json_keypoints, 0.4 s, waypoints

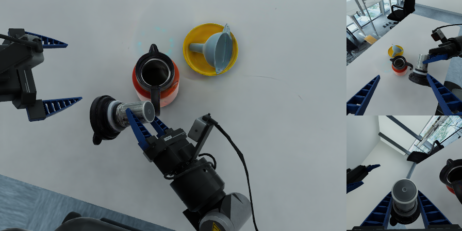R 336 61 279, 54 84 -2, 46 -31 -83, 47. L 347 189 391, 47 -66 -59, -81 -58 0, 101. Camera 198 -64 1104, 19 6 -98, 32 -95 0
{"right": {"points": [271.3, -40.1, 280.7, 321.0, 71.2, 306.6, 351.4, 50.6, 250.9]}, "left": {"points": [290.8, 267.8, 461.9, 297.9, 154.0, 390.7, 396.5, 224.2, 391.2]}}

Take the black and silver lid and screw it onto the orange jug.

{"right": {"points": [313.9, -95.3, 271.6, 380.7, -0.2, 310.2, 383.4, 5.0, 261.0]}, "left": {"points": [319.6, 219.3, 472.8, 309.3, 110.6, 394.5, 416.7, 166.2, 396.6]}}
